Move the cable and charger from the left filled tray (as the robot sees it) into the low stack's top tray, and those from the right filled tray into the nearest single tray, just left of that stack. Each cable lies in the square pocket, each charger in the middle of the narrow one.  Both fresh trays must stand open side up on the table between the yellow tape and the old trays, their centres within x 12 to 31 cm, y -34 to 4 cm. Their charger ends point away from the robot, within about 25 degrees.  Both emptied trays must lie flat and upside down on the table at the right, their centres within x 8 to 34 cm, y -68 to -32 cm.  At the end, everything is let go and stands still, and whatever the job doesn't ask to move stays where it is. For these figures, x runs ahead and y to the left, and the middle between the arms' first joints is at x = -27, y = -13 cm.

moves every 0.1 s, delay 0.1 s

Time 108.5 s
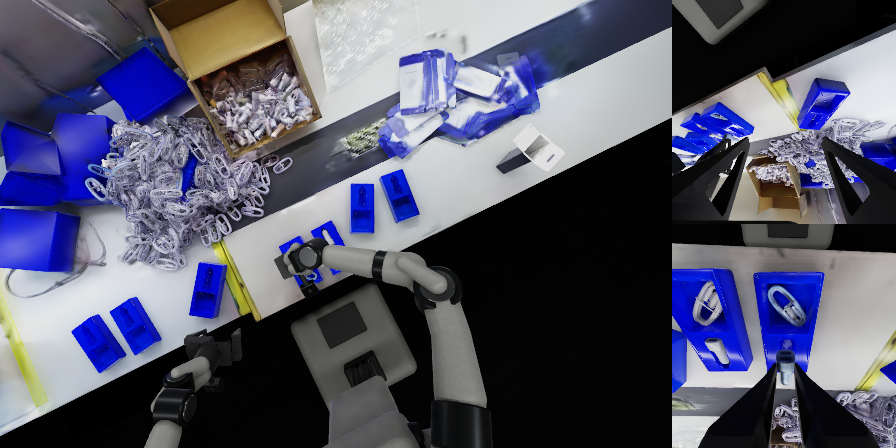C584 R471752250497600507412501453021e549660234 L424729201499593537400500498089e425627119

R496504502
R496504502
R496504502501499501500
R496501502
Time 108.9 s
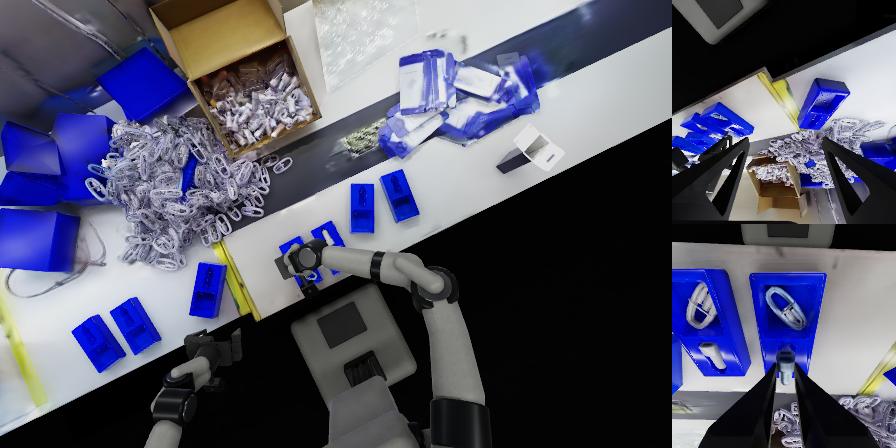C584 R471755250497600507412500453021e548661234 L424729201499593537400500498089e425627119

R497499502
R498498502
R497497502
R497497502
R497497502
R498497503
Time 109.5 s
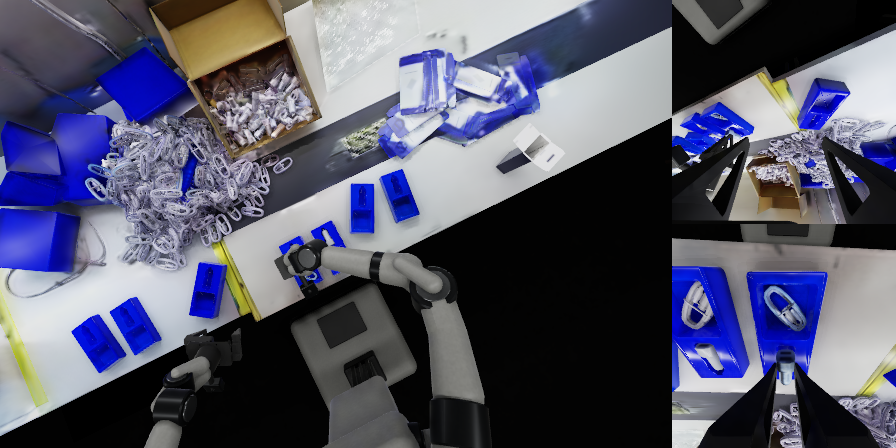C584 R471755249496600507412500452021e548662234 L424729201499593537400500498089e425627119

R499498502
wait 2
R499502502
R499505503
R499505502499501500500
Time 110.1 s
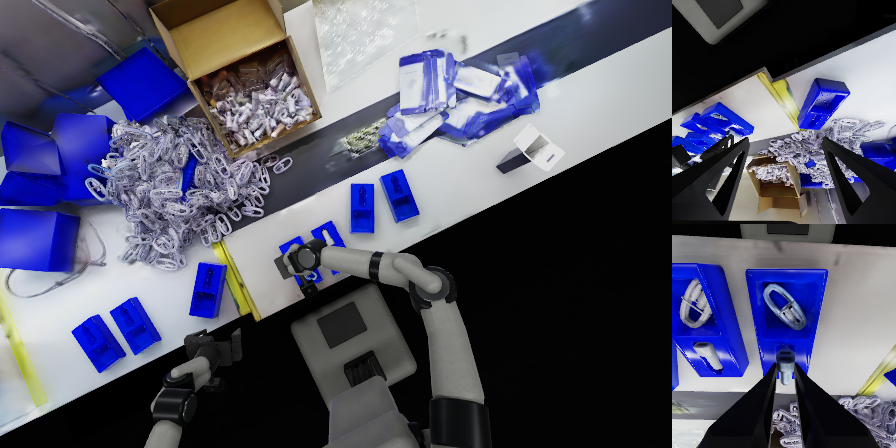C584 R470756251497600508412501453021e547662234 L424729201499593537400500498089e425627119

R499505499
R499506499
R500506498
R500506499
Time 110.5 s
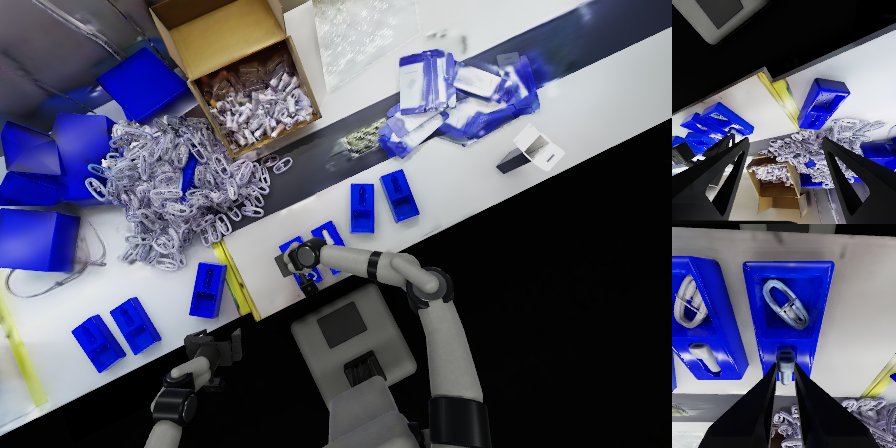C584 R470757251497600508412500453021e546663233 L424729201499593537400500498089e425627119

R500506498
R500506498
R500507498
R500507498
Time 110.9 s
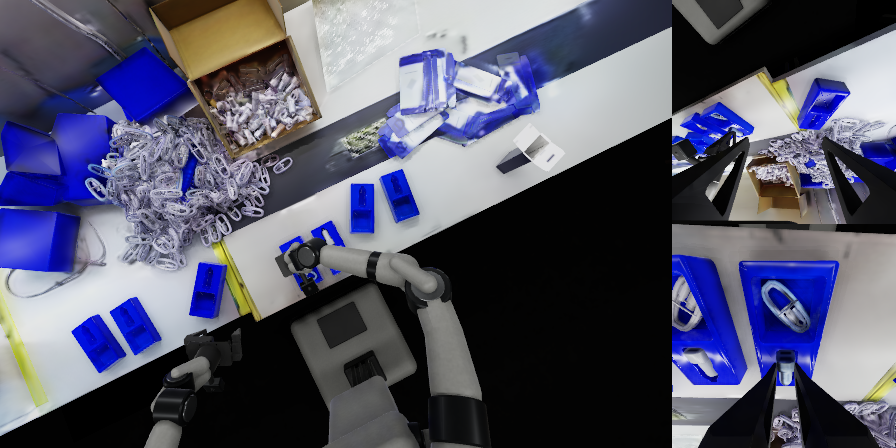C584 R470760251496600507412500453021e546665233 L424729201499593537400500498089e425627119

R500506498
R500504498
R500502499
hold
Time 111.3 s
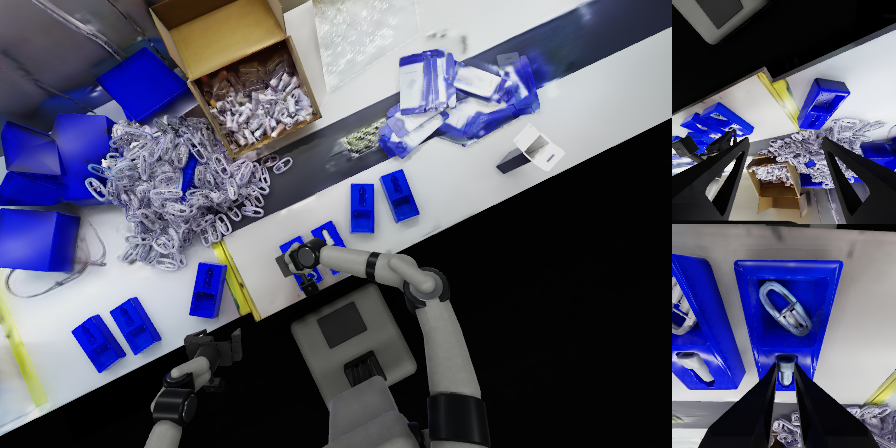C584 R470761251496600507412500453021e546665233 L424729201499593537400500498089e425627119

hold
R500501499500500500540
R500501499500500500540
R500500500500500500540
R499500499500500500538
